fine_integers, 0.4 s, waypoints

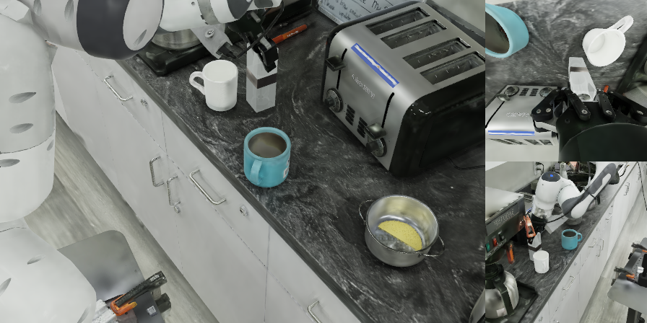R 547 385 118, 33 2 -94, -5 100 0, 47. Camera 79 -459 888, 30 60 -74, 89 -45 0
54728,38536,11823,-664,28015,130,4668

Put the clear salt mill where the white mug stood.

55041,38650,11817,-592,27882,52,642
